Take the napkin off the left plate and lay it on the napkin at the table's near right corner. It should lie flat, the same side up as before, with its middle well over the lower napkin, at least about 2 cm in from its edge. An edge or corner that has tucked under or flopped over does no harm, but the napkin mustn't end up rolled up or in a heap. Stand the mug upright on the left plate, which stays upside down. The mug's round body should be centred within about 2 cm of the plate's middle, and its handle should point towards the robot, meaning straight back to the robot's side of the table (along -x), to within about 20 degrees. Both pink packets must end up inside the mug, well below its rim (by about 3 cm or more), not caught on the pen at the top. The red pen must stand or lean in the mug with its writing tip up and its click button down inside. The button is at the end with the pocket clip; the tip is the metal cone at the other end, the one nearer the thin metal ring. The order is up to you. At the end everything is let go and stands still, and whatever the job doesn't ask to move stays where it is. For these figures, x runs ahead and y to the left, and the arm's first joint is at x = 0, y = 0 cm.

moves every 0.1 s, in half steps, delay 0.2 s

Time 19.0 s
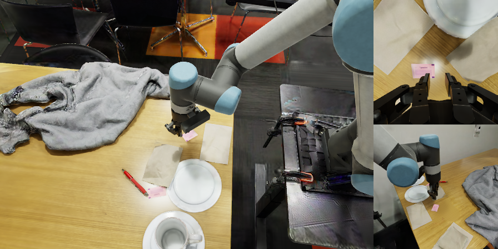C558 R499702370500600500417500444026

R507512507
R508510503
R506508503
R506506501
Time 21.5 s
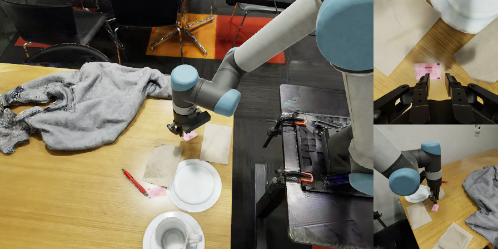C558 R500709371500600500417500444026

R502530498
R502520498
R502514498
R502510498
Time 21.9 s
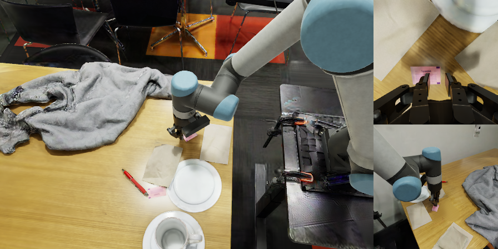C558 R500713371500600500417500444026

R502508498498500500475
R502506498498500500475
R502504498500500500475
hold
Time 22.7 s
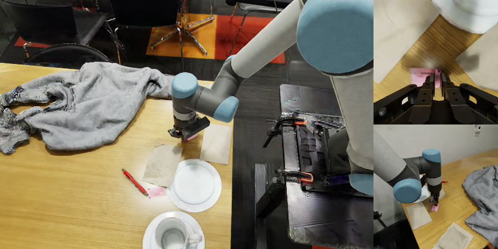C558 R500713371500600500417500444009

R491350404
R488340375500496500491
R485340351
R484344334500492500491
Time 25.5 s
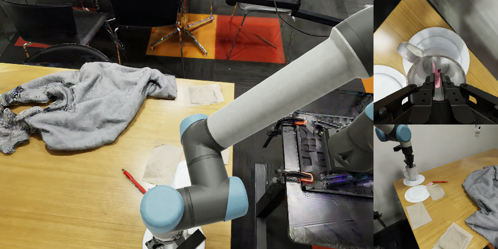C558 R491689280501600500424500436009

hold
hold
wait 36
R500500500500500500516
R500500500500500500516
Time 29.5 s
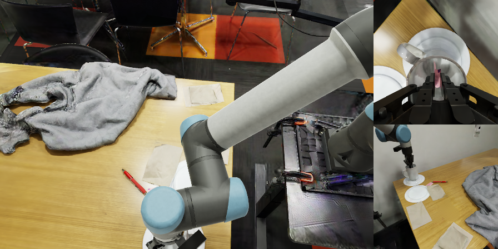C558 R491689279501600500424500435009

R500476500500500500516
R500450500500500500516
R498428502500500500512
R497414504
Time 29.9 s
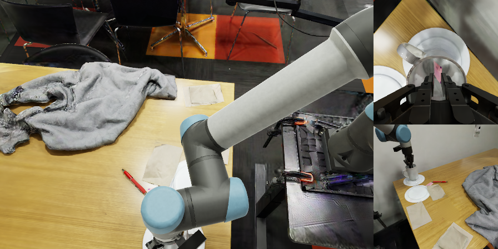C558 R491687279501600500424500435025

R480426526496498497500
R463442548493498495500
R434472588484496486511
R408498619475494478511
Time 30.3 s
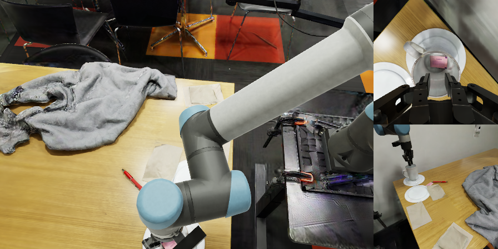C558 R490678281501600499424500435025

R390524645466492469511
R378544659459490462511
R373560667455490458505
R373572671451488455500
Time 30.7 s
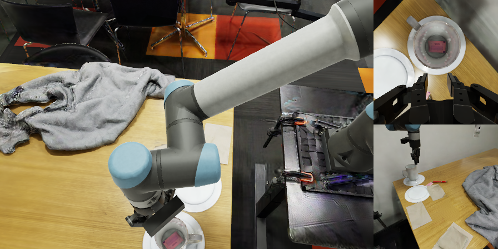C558 R478678295511599489426501433036

R375582669453490456500
R377592667453490457500
R387600654461492463500
R399604640468494470500
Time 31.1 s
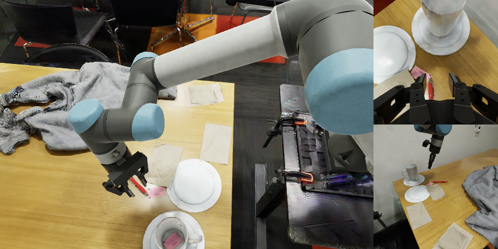C558 R462687316529591472429501429036

R423598607477496479500
R447592578486498486500
R470568546491498491500
R484546526497498496500
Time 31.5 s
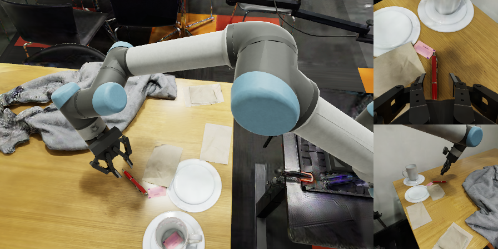C558 R450698332540583462431500427036

R494528511
R499516504
R502510500
R502506500
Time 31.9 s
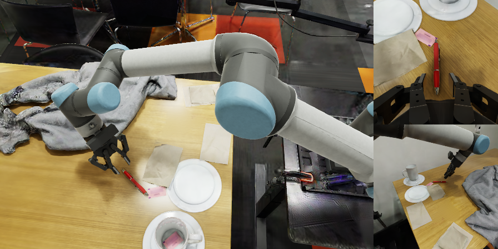C558 R448703335542582461432500427036

R502504500
hold
hold
hold
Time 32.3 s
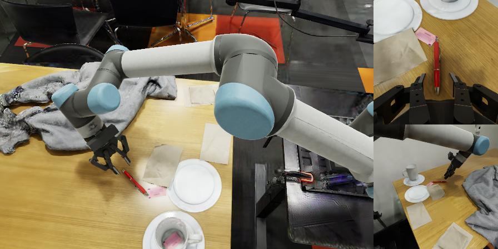C558 R448704335542582461432500427036

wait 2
R511508489
R523516477
R525534475
R523546475
R515548480
R508544485
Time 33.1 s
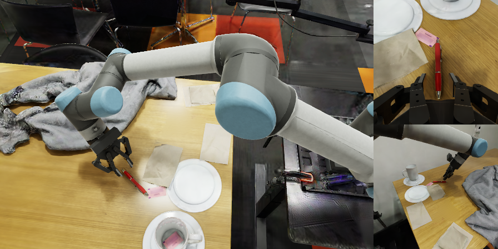C558 R451707333542582461432501427036

R503532490
R503524492
R501516492
R501510494
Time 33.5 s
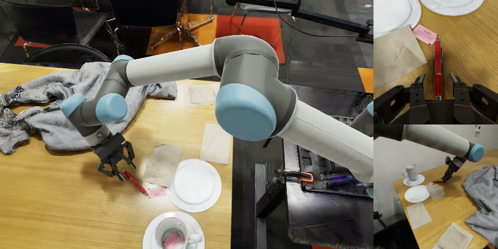C558 R452712332542582461432500427036

R501506494498500500464
R501506494498500500464
R501504494498500500464
R501502494
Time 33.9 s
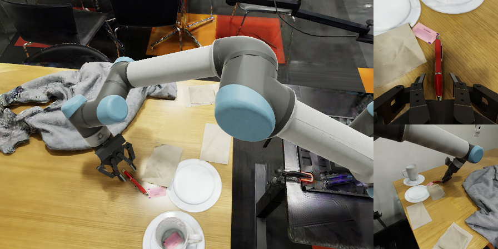C558 R452713332542582461432500427036

R501482496500500500473
R503460496500500500487
R508416489500500500488
R512374483500500500488
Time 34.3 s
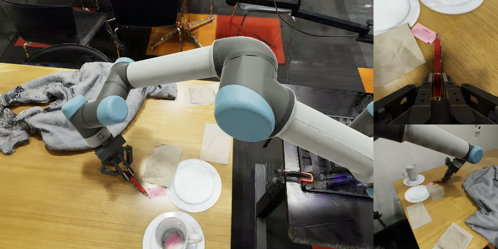C558 R452713332542582461432500427012

R525338467511494511490
R536316454521486523490
R553312436536472545490
R565314422550462563490
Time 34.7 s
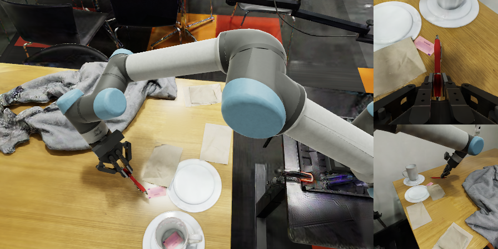C558 R454698329541583462433500426012

R575328409556454582490
R582340400560448595490
R587354388557446604490
R592366383554444610490
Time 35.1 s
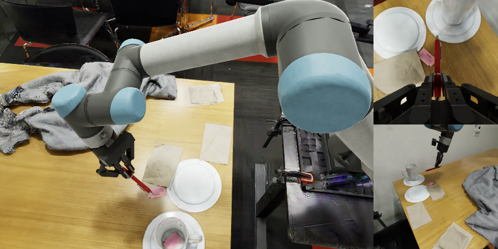C558 R461678319521597486446499416012

R602378372546446613490
R609386363539446614490
R616402356530450607490
R620414353525454600490
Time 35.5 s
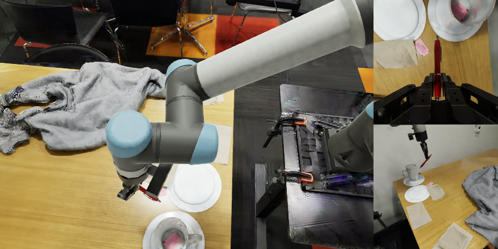C558 R472663304476597507468499405012

R610442367517466573490
R600468384510478548490
R573504419505488527490
R547536448502496514490
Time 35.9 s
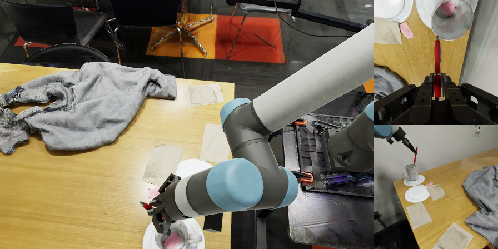C558 R485655286441581508486500401012

R528570471501498508490
R514600488
R506618497
R504628501
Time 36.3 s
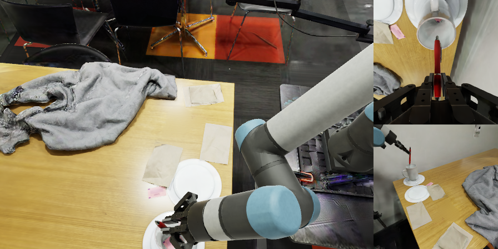C558 R490661280437577507489500401012

R502618502
R502604502
R502584502
R502568502
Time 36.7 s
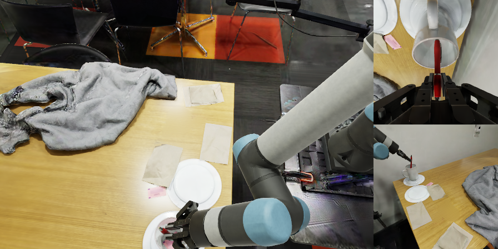C558 R491676280436577507489500401012

R502546502
R502528502
R500514502
R500504502
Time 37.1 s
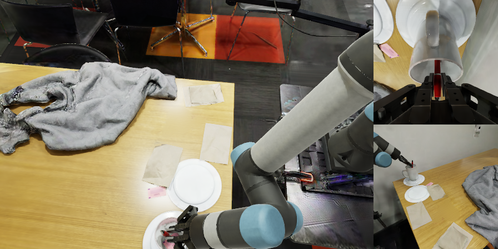C558 R491683279436577507489500401012

hold
hold
hold
hold
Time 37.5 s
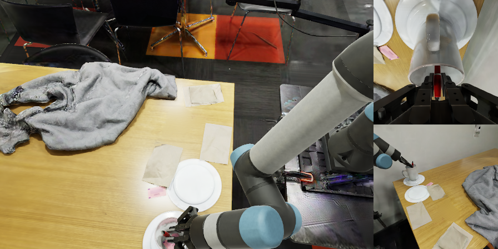C558 R491684280436577507489500401012

hold
R500498500500500500518
R500498500500500500518
R500498500500500500518
R500498500500500500518
R503478506500500500515
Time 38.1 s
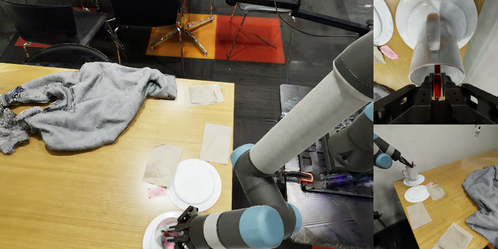C558 R491684280436577507489500401015

R508456513
R503428535499516492500
R498406558496532483500
R478416588492556471500
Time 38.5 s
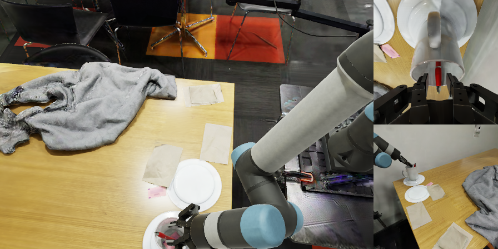C558 R491681281436577508488500401030

R461432614487576460500
R443472628478594453495
R430504636473610448495
R424542631463618447495
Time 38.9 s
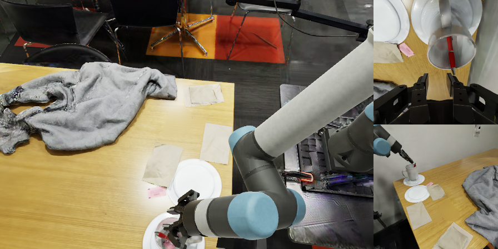C558 R488672293454586520460499408030

R421572625456624448490
R425606611447626455500
R426634601443628460500
R439648581447610471500
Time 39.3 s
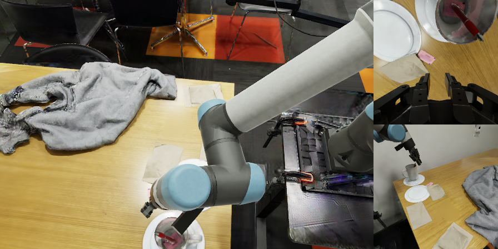C558 R480678306481596521425499434025

R449654562455592478504
R466634542470564486505
R478612527481540491505
R486578516489522494505
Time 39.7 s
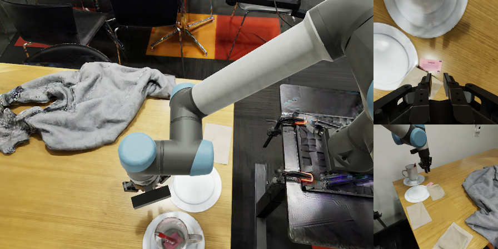C558 R472696316499600504403500476022

R491548509494510497500
R493528505
R496516503
R496510501
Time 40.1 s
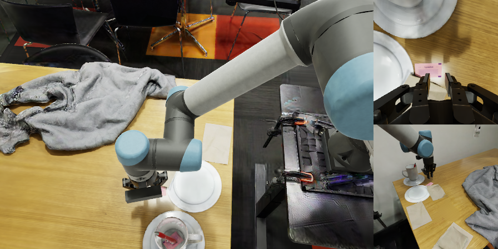C558 R472703317501600500402501482026

R496506501
R496504501
R498502502
hold
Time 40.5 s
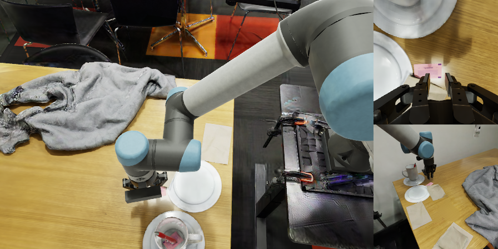C558 R471704317501600500402501482026

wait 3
R498522500
R496544501
R496558501
R496564501
R496552501
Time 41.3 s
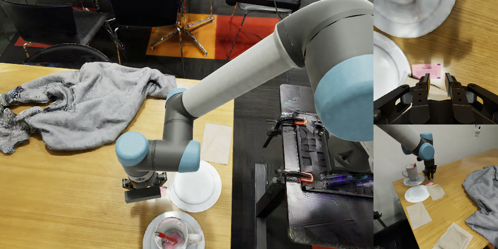C558 R471707317501600500402501483026

R498540500
R498526500
R500516500
R500508500
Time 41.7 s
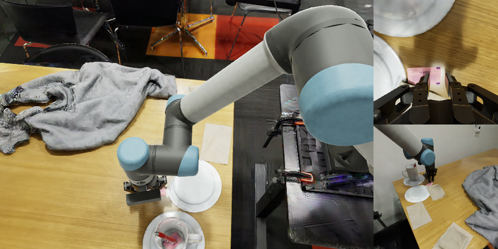C558 R470713317501600500402501483026

hold
R500502500500500500475
R500502500500500500475
R500500500500500500475
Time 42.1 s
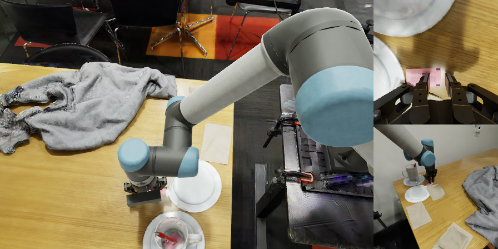C558 R470714317501600500402501483026

hold
R500482500500500500484
R500464500500500500491
R503418496500496500491
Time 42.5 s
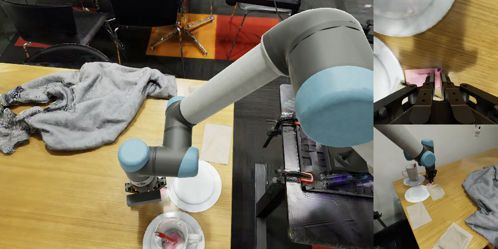C558 R470714317501600500402501483009

R505376493500490502491
R511338481500462502491
R518310470500436502491
R528300453500406500491
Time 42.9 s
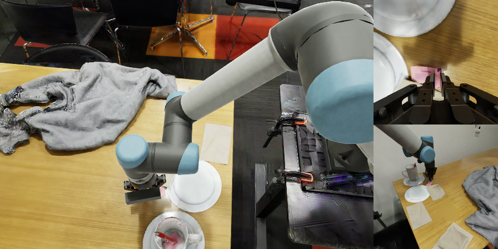C558 R470704317500600500402500480009

R538296439500384500491
R549306420500370500491
R559314405500362500491
R572334382500362500491
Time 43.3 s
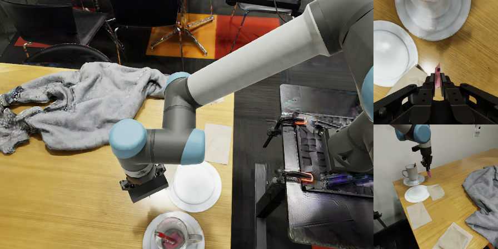C558 R474681312501600500418500443009

R584352366500366500491
R590392357500386502491
R592428355500408502491
R577476379500438502491
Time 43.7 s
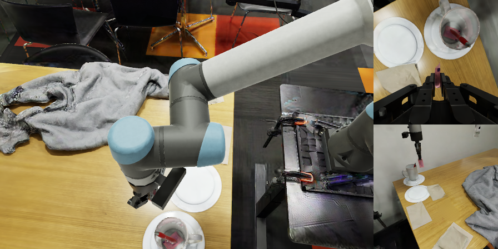C558 R482663298501600500461500408009

R563516405500462500491
R543556437500480500491
R527582461500490500491
R515602480
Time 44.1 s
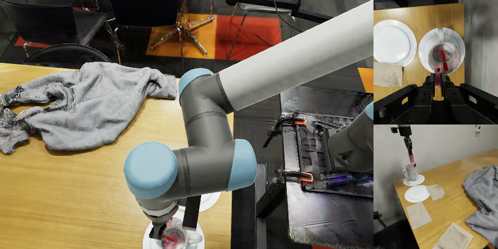C558 R490660284500600500485500401009

R510612489
R507618495
R506620497
R506608497
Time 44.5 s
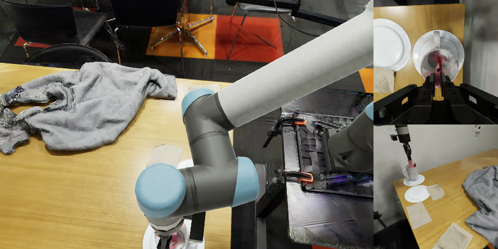C558 R491672282500600500486500401009

R506596497
R506568497
R506544497
R506524497
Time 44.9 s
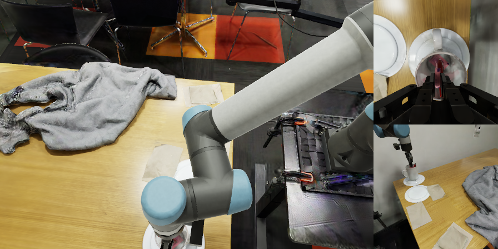C558 R492685282500600500487500401009

R506512497
R504506499
hold
hold
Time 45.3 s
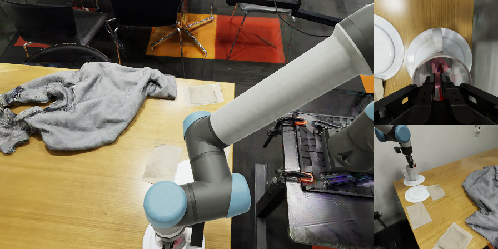C558 R492688281500600500487500401009

hold
R500496500
R500496500
R500496500
R498496500
